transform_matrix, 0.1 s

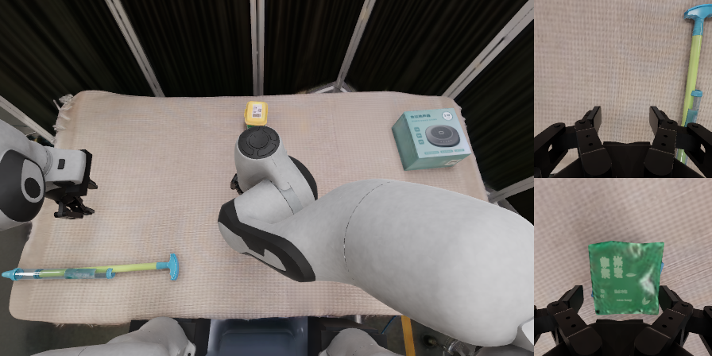R 374 21 111, -1 1 -100, -37 -93 -1, 85. L 335 431 178, -1 -3 -100, -99 -15 1, 55. Camera 150 -5 853, 37 1 -93, 6 -100 1
right matrix: 0.930 -0.368 -0.007 0.374 -0.368 -0.930 0.015 0.021 -0.012 -0.011 -1.000 0.111; gripper: 0.085
left matrix: 0.155 -0.988 -0.006 0.335 -0.988 -0.154 -0.029 0.431 0.028 0.010 -1.000 0.178; gripper: 0.055

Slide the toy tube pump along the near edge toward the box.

right matrix: 0.786 -0.614 -0.073 0.342 -0.616 -0.787 -0.010 0.069 -0.052 0.053 -0.997 0.151
left matrix: 0.129 -0.992 0.004 0.277 -0.989 -0.129 -0.072 0.501 0.072 0.006 -0.997 0.150
